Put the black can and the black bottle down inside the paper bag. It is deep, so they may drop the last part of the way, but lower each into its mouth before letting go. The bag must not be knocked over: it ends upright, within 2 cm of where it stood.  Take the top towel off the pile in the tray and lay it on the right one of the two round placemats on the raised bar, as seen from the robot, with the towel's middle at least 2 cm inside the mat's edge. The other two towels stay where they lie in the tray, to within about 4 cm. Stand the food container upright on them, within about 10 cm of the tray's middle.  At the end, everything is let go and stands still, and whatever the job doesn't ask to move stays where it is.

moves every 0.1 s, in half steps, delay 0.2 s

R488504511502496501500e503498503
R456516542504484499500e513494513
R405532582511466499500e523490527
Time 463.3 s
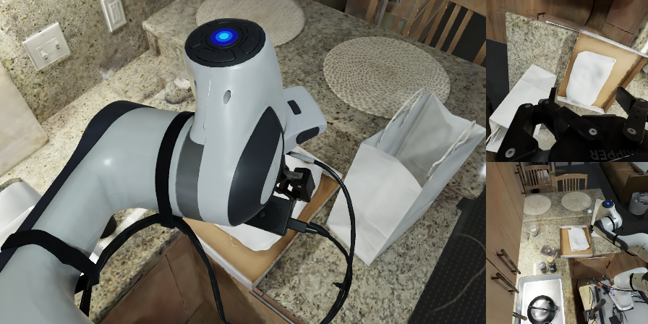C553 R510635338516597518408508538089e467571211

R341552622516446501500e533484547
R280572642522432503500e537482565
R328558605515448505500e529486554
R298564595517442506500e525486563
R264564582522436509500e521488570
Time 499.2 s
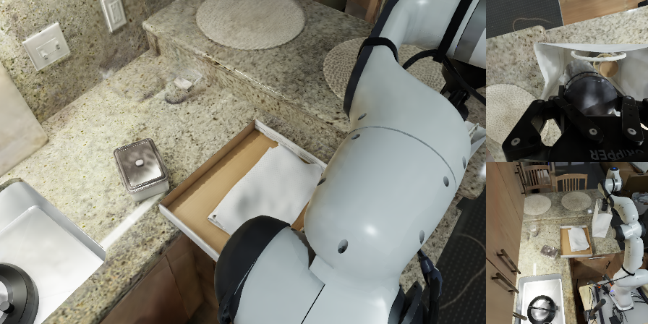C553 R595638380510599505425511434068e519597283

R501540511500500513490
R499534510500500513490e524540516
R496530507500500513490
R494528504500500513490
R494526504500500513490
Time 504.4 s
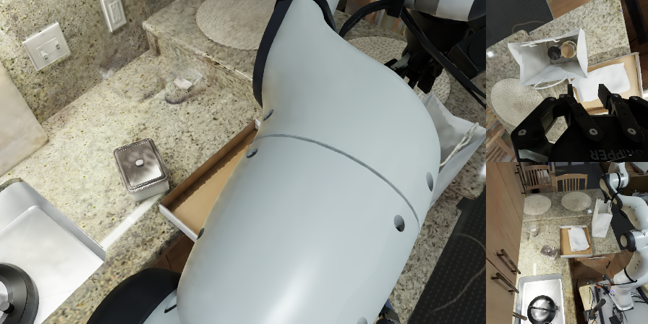C553 R566606364512599510415515450044e498574260

R507496511
R504496512
R503494511
R504494508
R503496503
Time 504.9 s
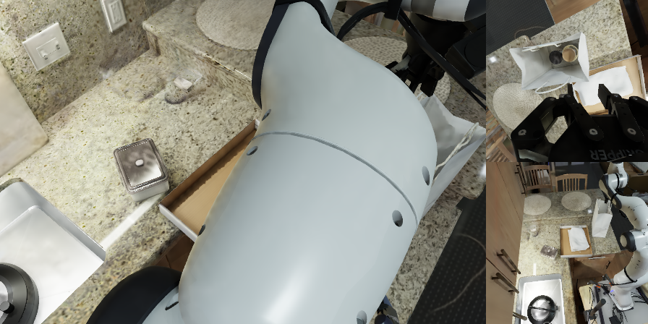C553 R567606364514599509414517452044e499574260

hold
hold
R497500495
R497500495
R497500495
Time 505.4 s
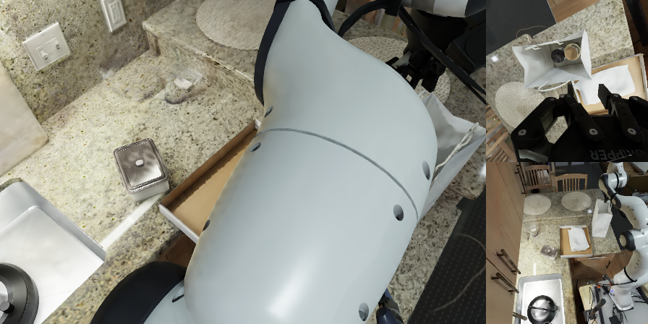C553 R568606366515598509414518452044e499575261

hold
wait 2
R497508503e497498497
R487526515502504501500e494498498
R472556533504510501500e489496496
R450592555507516504500e482494496
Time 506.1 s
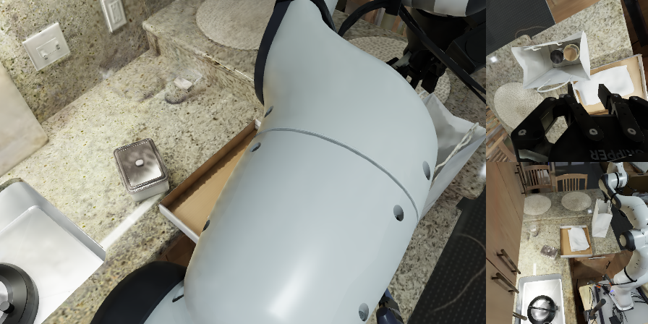C553 R568606365514599509414517452044e499575262

R428628571509522505500e475492494
R403660575510528508500e468490489
R382684568514534509500e463486484
R365702552515538511500e461484477
R350712526515542513500e459482470
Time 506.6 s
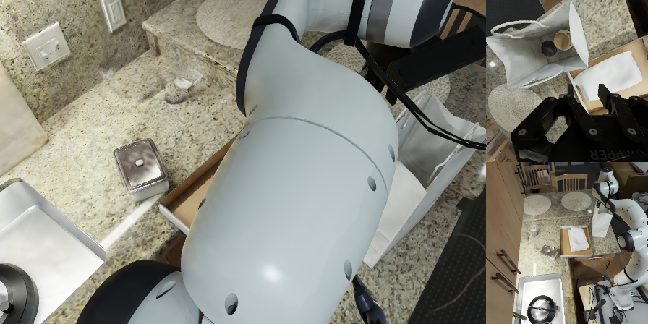C553 R557624376513599510409516463044e497575263

R339712497514544515500e458478461
R330706467515546518500e456476454
R330692440515546518500e459474446
R338674417515546518500e460474443
R356654400514544515500e464474442
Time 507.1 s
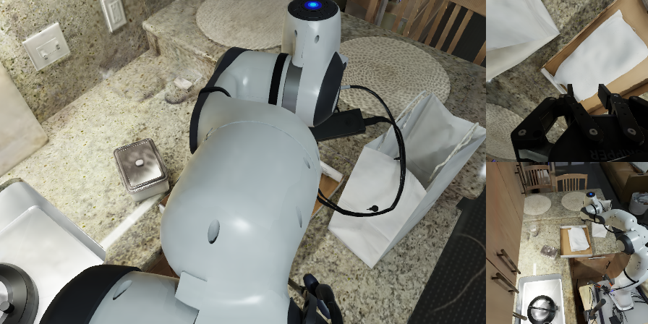C553 R530665385509599512401511487044e491574264

R376628391512542515500e471476442
R398602395511536512500e476478446
R425572408509530511500e481482449
R450542429508522509500e487484456
R474514451508514507500e492486461
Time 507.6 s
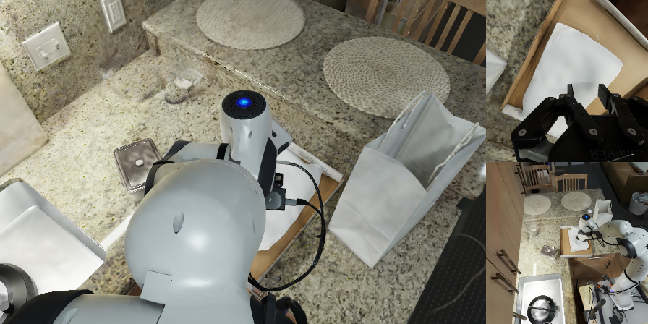C553 R504695372505599515401504511044e486573261

R487498468507510504500
R494490479507508504500
R496490482507506504500
R495490484505506504500
R495492484505504504500
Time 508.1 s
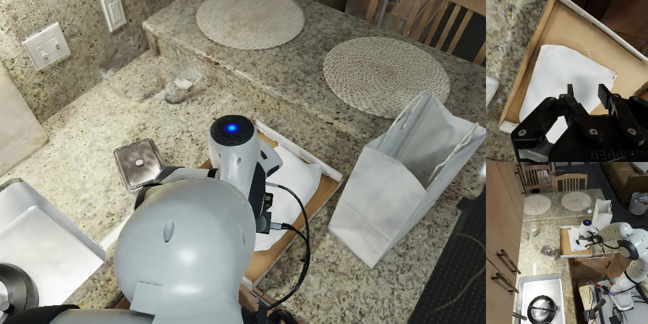C553 R500699367504599515401502517044e485572258

R497494484
R497496489
R500498494
hold
hold
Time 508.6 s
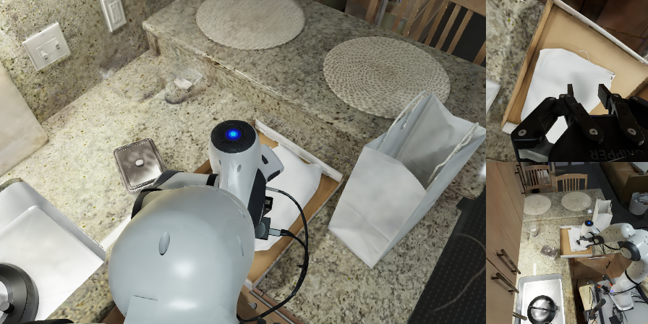C553 R500698364503598518402500520044e485571256

R499502504
R501502504
R501502504
R501502504
R501502504
R501502504
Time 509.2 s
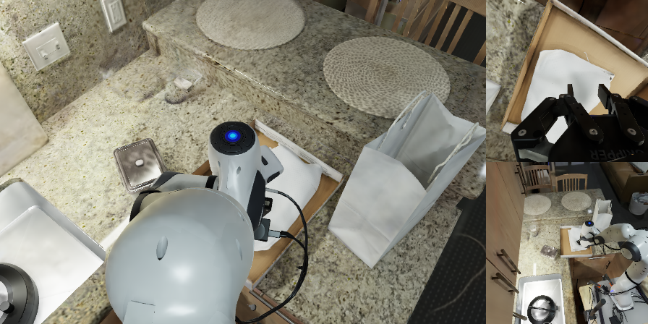C553 R500698364503598518402500519044e485570255

R501502504
R501502504
R503528511
R503550518
R504560520
R504566520
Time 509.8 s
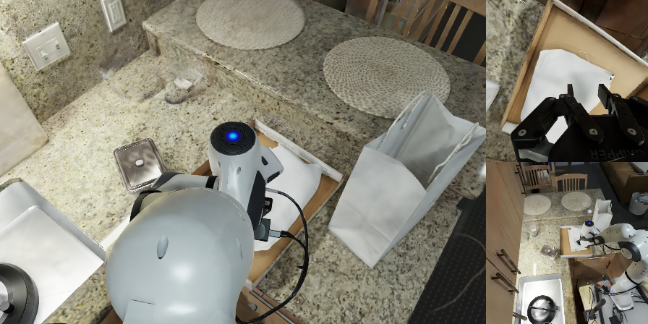C553 R500699364503598518402500519044e485571256

R502560520
R503550518
R501540515
R502532513
R501526511
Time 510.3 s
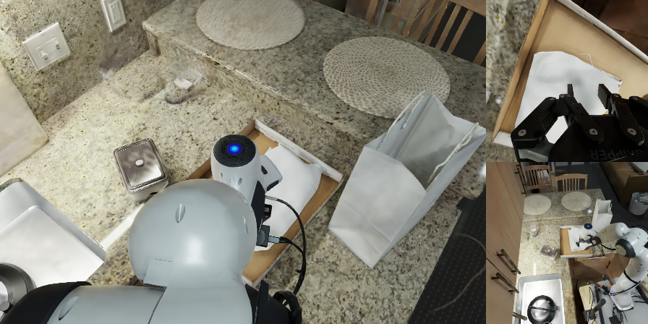C553 R500709366503598518402500519044e486574264

R501524509
R500522506
R500524506
R500520506
R501514504
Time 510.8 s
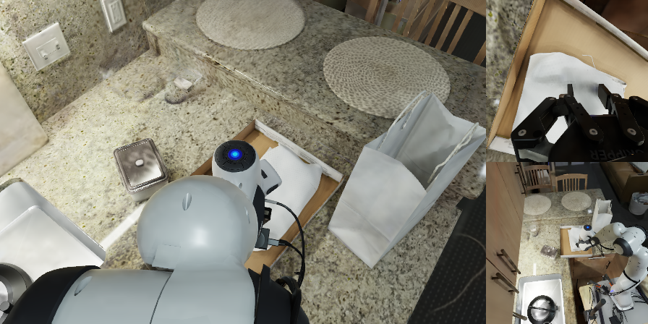C553 R500714367503598518402500519044e486575267

R501510504
R501508504
R501508504
R501508504
R501508504
